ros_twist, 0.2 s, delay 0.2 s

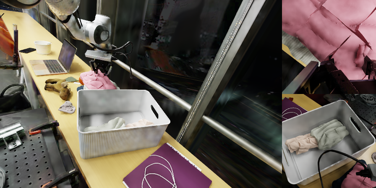R 648 361 146, 3 0 -100, -77 63 -2, 47. Camera 292 -411 548, 60 63 -49, 78 -58 21

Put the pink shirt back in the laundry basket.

twist: {linear: {x: 0.001, y: 0.001, z: 0.122}, angular: {x: 0.02, y: -0.01, z: -0.39}}
gripper: {position: 0.008}
